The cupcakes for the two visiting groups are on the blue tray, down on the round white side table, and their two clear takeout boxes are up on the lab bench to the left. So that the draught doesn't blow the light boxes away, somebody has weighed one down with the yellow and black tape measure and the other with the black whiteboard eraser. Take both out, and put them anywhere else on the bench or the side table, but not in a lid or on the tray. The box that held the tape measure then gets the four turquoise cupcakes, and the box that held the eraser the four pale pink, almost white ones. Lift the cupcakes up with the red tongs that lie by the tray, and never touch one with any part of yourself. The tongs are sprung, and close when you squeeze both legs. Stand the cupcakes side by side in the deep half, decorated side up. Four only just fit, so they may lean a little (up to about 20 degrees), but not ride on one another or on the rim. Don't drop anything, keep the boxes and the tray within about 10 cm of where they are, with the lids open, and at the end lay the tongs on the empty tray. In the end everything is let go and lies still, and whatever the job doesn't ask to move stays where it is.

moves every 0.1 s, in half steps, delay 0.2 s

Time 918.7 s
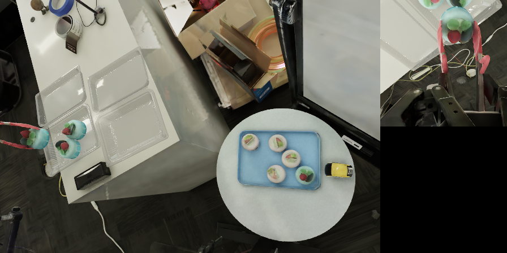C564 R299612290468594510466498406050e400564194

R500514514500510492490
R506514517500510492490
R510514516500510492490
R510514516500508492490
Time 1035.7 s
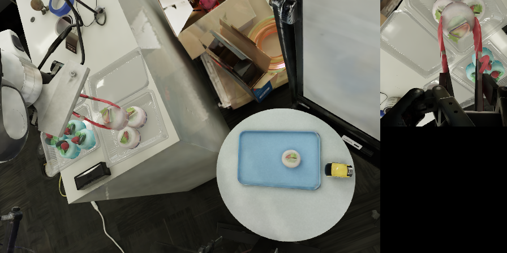C564 R372612299469594513458498409049e426543175

R445502496504508501490
R448502496504508501490
R455502497503506503490
R458502497503506503490
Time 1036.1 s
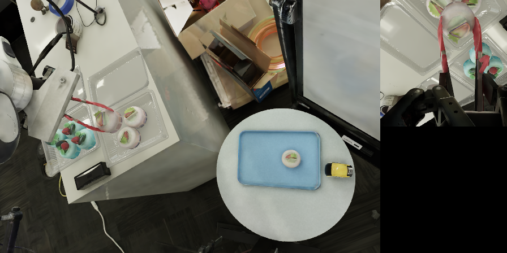C564 R366613298469594513457499410049e425543176

R459502499504506501490
R458502500504506501490
R456500499504506501490
R463500500503506503490
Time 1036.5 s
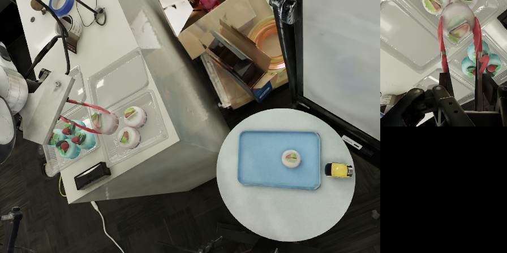C564 R364613298470594513457498410049e424544176

R470498501503506503490
R475498503504506501490
R476498504504506501490
R476498504504506501490
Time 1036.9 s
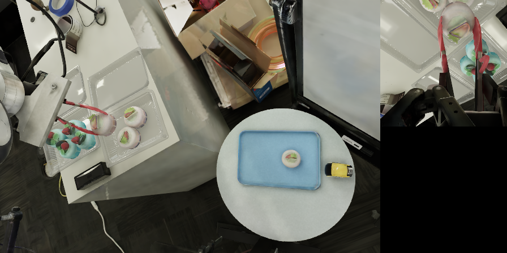C564 R362613297470594513456498410049e424544176

R475498503503506503490
R479500501
R486500500
R494500500
hold
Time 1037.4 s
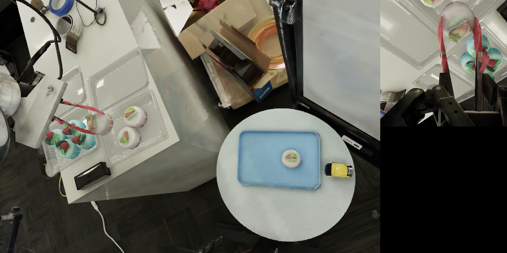C564 R359613297469594515454499411049e423544176

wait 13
R489506508
R473514516
R470530518
R467546518
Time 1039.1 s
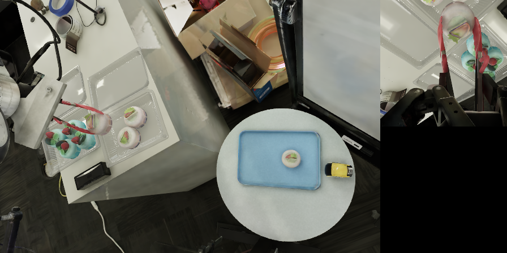C564 R359613298469594515454499411049e423544176

R472558517
R479564513
R483546508
R487536504
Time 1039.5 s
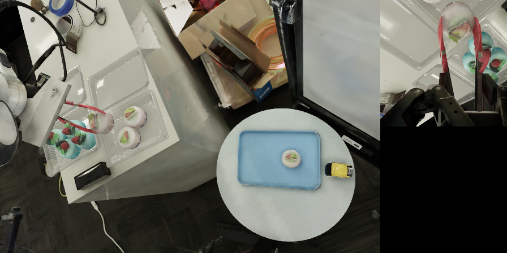C564 R356620300469594515454499411049e422545179

R487528501
R487526501
R487530501
R487524501
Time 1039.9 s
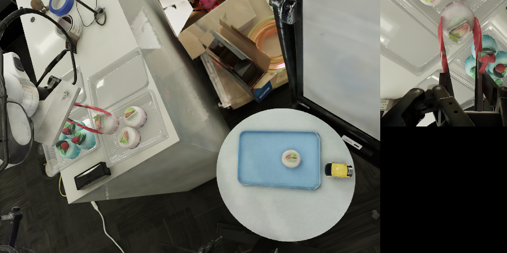C564 R356625300469594515453499412049e422546180

R487524501
R487522501
R486522503
R486522503
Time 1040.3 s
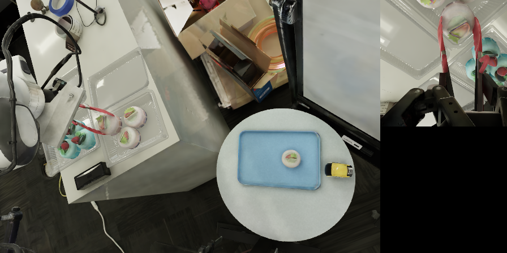C564 R356628300470594515453499412049e422546181

R486524503
R487526501
R487520501
R487514501
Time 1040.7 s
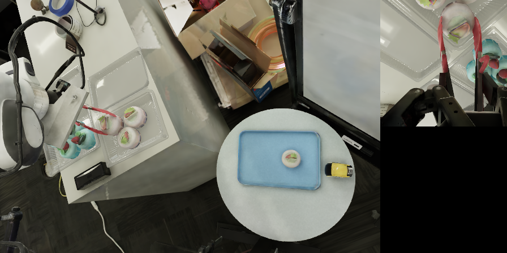C564 R356631300470594515452499412049e421547181

R486508500
R486504500
R486504500
R487504501
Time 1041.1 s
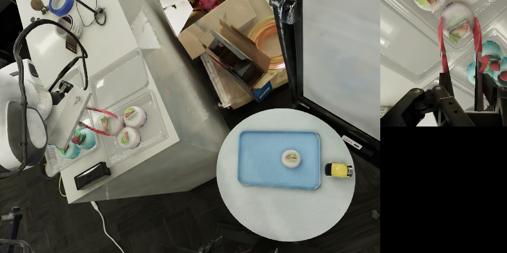C564 R356632300470594515452499412049e421547182

R492504503
R496502504
R499500504
R499498504
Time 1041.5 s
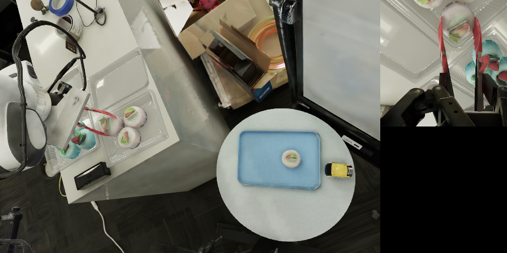C564 R355633300470594515454499411049e421547182

R497496503
R497496503
R499496501
R499496501
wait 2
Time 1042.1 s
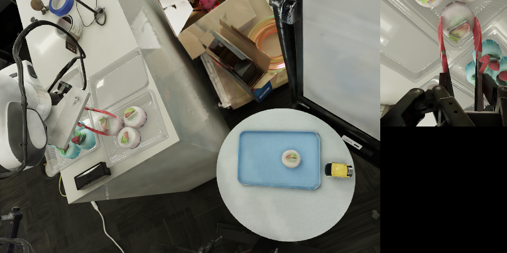C564 R355633300469594515454499411049e421547182

hold
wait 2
R503502500500500500514
R501500499500500500505
R503500500500500500505
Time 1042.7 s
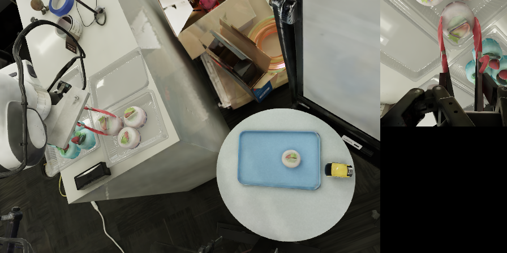C564 R354633300469594515454499411049e421547182

hold
hold
hold
hold
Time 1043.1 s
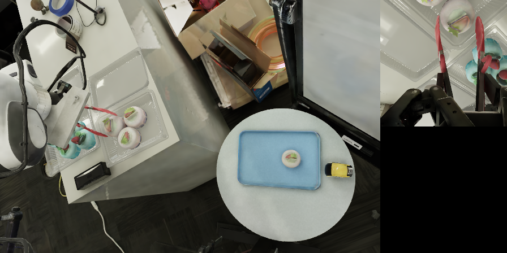C564 R355633300469594515454499411054e421547182

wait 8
R501456499
R504410499
R540390497
R576388494
R603420493
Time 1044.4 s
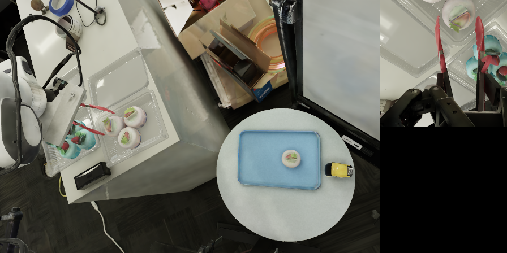C564 R355625301468593516454500411054e422547181

R610452492
R605476492
R569494487
R566498484
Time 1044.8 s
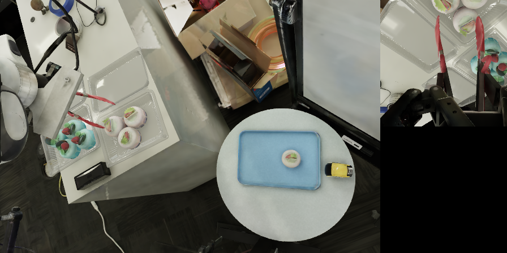C564 R370614303468593517454500411054e425544177

R571498480
R585492480
R569492479
R574494477
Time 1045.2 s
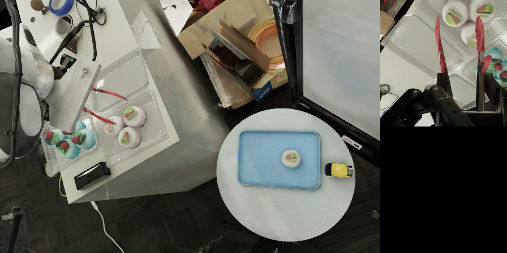C564 R381613304468593516454500411054e428543176

R578498476
R589500476
R568500477
R571504475
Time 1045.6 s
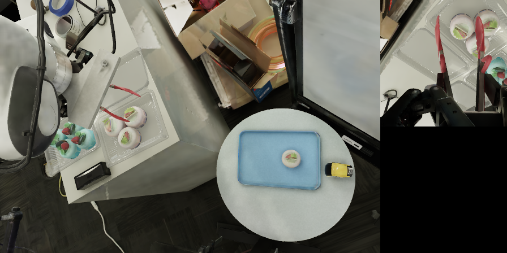C564 R392612304469593516454500411054e430542174

R572510473
R585516472
R565514475
R566520470
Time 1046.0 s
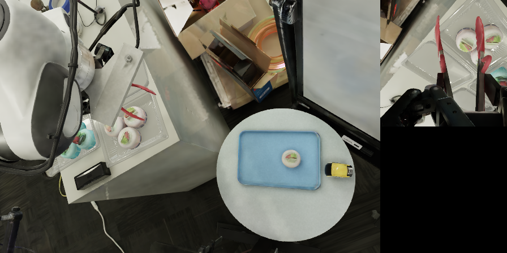C564 R404613304469594516454500411054e432542173

R568526469
R576532466
R583542465
R582550463
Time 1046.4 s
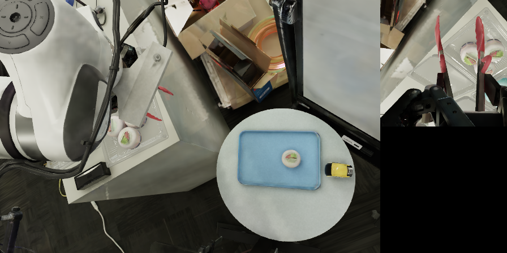C564 R415616303469594516454500411054e434542173

R578556465
R551540472
R547544473
R545552472
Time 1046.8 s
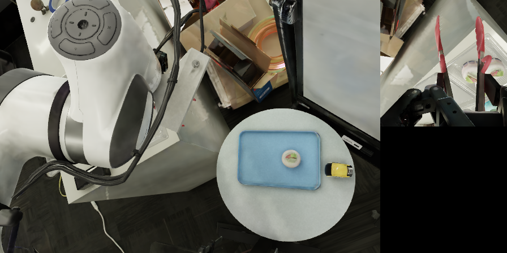C564 R427624299468594514455498411054e436541172

R554562469
R541548473
R542554472
R541560473
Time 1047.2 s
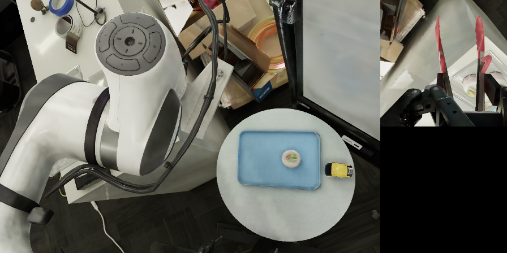C564 R434632297468594514455498411054e437541172

R547572470
R535556476
R538562476504502499500
R540566477
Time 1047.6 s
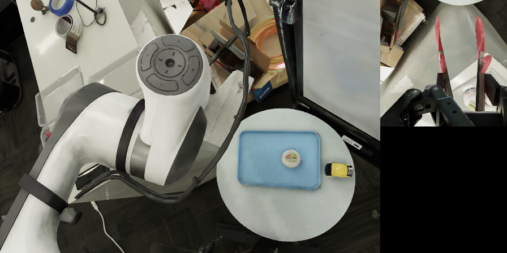C564 R440640293468594514455498411054e439541172

R545578475
R535562479
R538564479
R541566479
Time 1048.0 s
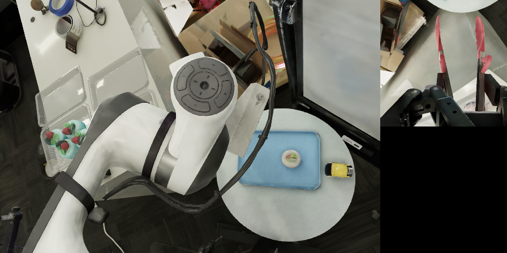C564 R446649290468593515455499411054e440542173

R547576476
R537560480
R540566480
R541568479
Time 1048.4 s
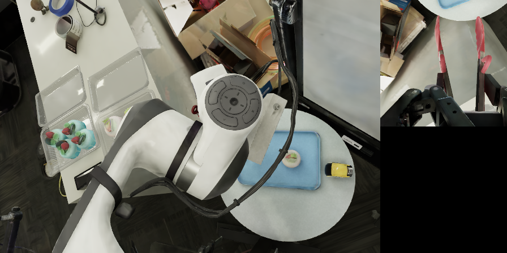C564 R452658287468593515454499411054e441543175

R547578476
R537560480
R538564479
R540566480
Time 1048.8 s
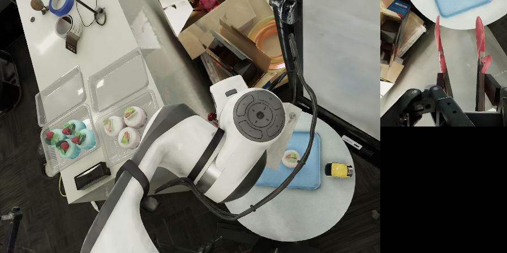C564 R458667285468593516454499411054e444545179

R547576476
R537560480
R538564479
R541568479
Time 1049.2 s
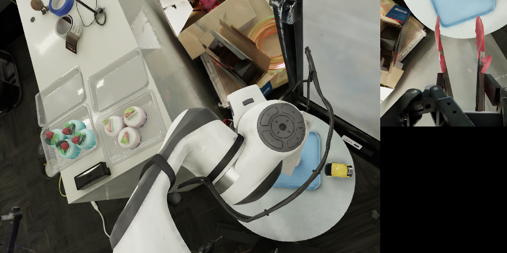C564 R464676282468593516454499411054e446547183

R547576476
R535562479
R538566479
R541568479
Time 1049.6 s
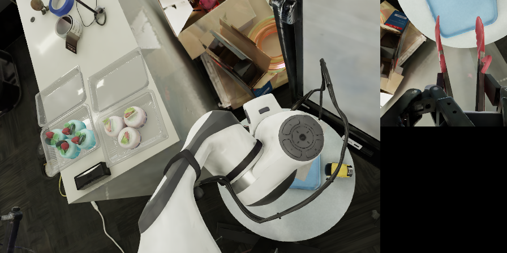C564 R470685279468593516454499411054e449551187

R547576479
R535558484
R538562484
R540566489
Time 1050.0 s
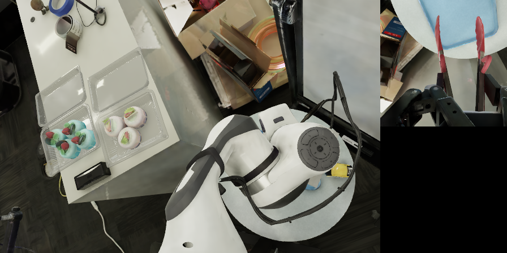C564 R476695275468593516454499411054e452554190

R544570490
R535560493
R533556496
R527548499
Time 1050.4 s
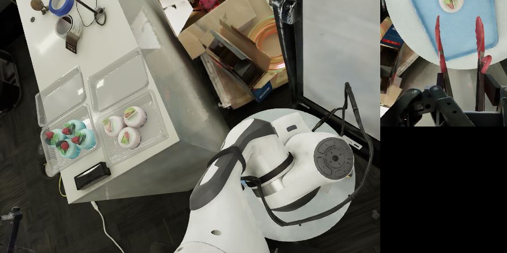C564 R482703272468594515454499411054e456558194

R523542500
R518538501
R516532501
R513528504
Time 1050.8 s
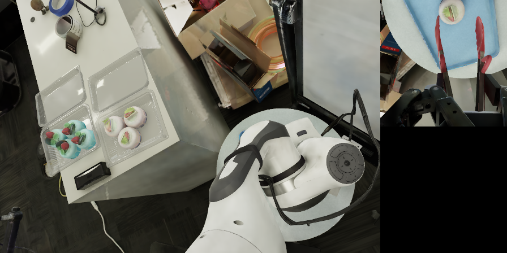C564 R486709271468594515454499411054e459562197

R510524504
R510522504
R508522503
R508522503
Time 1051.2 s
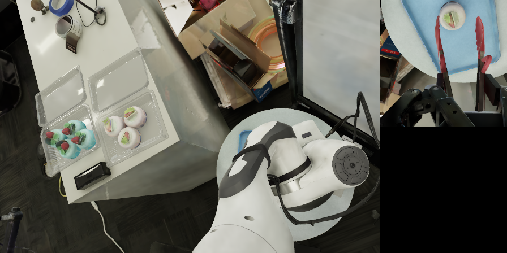C564 R488713270468594515454499411054e461564198

R506518503
R503512506
R500508506
R499506507
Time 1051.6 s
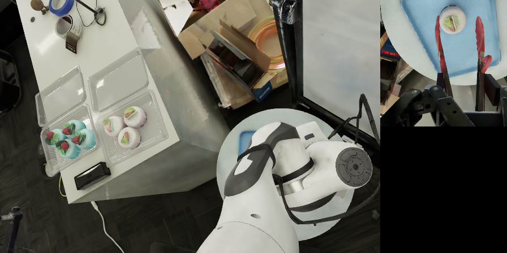C564 R489715269468594515454499411054e462565199

R499504507
R499506507
R499506504
R499504501
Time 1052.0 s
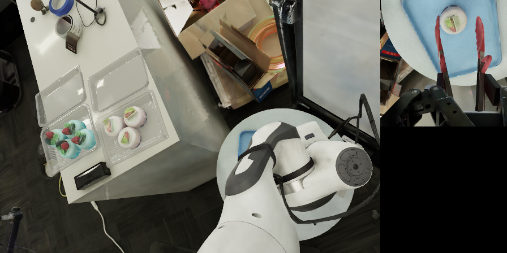C564 R489715270468594516454500411054e462566199

hold
hold
hold
hold
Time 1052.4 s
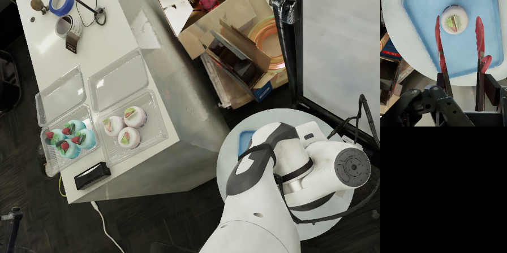C564 R489715270469594516454500411054e463566199

R480516511
R459532524
R459554524
R467566518
R483568511
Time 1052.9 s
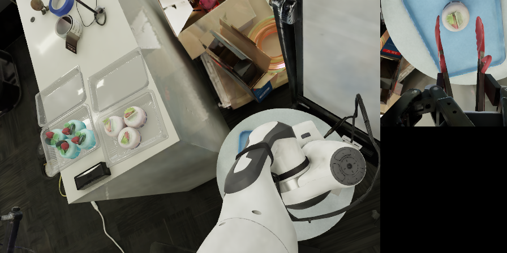C564 R485718272468593517454500411054e463568200

R496550507
R503542506
R503532506
R501528504
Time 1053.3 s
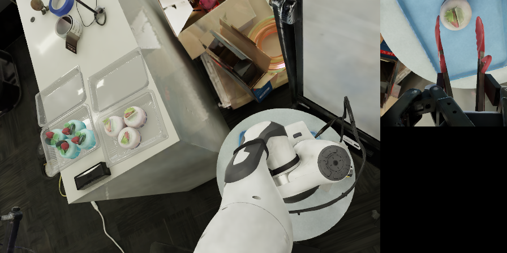C564 R483727273468593516454500411054e464573204

R500526506
R500524503
R500524503
R500522503
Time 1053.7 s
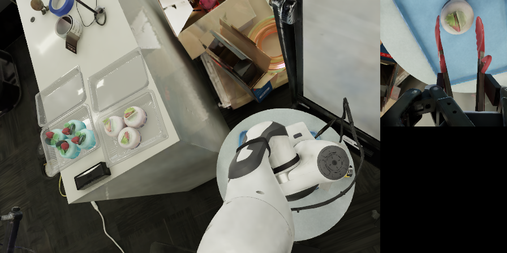C564 R483730273468593516454500411054e465576206

R500522503
R501516501
R501510501
R503506503
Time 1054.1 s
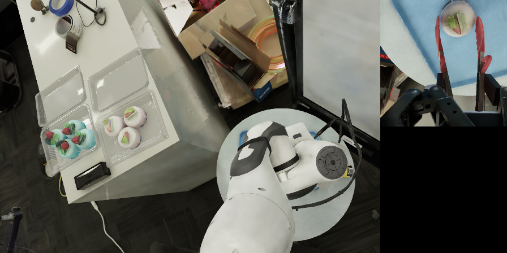C564 R483733274469594516454500411054e465578207

hold
hold
hold
hold
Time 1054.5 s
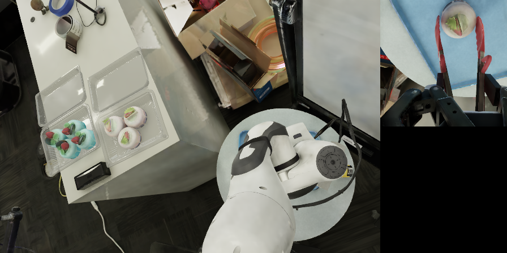C564 R483734274469594516454500411054e465579207

hold
R499500499501500501481
R499500499501500501481
R500500500500500500484
R500500497499500501486
